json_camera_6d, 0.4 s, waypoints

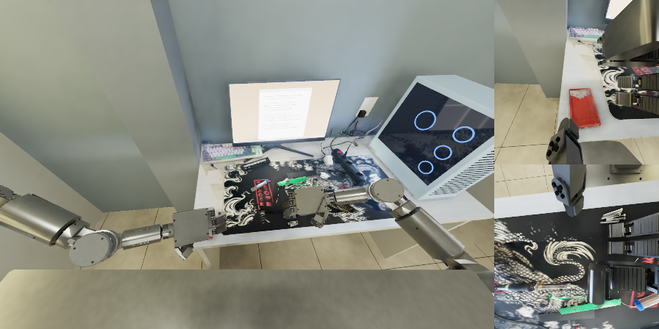R 237 216 707, 28 63 72, 79 28 -55, 59, tips -61 -58 142, -74 -124 141, -51 -145 139, -5 -90 65. L -167 237 638, -28 37 88, 76 -48 44, 87, tips -60 65 140, -77 162 130, -55 188 129, -11 105 32. Base. Camera 696, 1 -69 -72
{"right": {"position": [0.237, 0.216, 0.707], "rotation": [0.554, -0.719, 0.420, 0.786, 0.284, -0.549], "gripper": 0.059, "thumb": [-0.061, -0.058, 0.142], "index": [-0.074, -0.124, 0.141], "middle": [-0.051, -0.145, 0.139], "ring": [-0.005, -0.090, 0.065]}, "left": {"position": [-0.167, 0.237, 0.638], "rotation": [-0.586, -0.796, 0.153, 0.761, -0.475, 0.441], "gripper": 0.087, "thumb": [-0.060, 0.065, 0.140], "index": [-0.077, 0.162, 0.130], "middle": [-0.055, 0.188, 0.129], "ring": [-0.011, 0.105, 0.032]}, "base": [0.000, 0.000, 0.000]}

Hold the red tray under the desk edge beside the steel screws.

{"right": {"position": [0.237, 0.216, 0.707], "rotation": [0.554, -0.717, 0.423, 0.786, 0.283, -0.550], "gripper": 0.061, "thumb": [-0.059, -0.058, 0.142], "index": [-0.073, -0.123, 0.140], "middle": [-0.051, -0.144, 0.139], "ring": [-0.006, -0.090, 0.064]}, "left": {"position": [-0.165, 0.234, 0.640], "rotation": [-0.576, -0.802, 0.159, 0.776, -0.476, 0.413], "gripper": 0.091, "thumb": [-0.060, 0.067, 0.140], "index": [-0.077, 0.161, 0.130], "middle": [-0.055, 0.187, 0.129], "ring": [-0.011, 0.105, 0.032]}, "base": [0.000, 0.000, 0.001]}
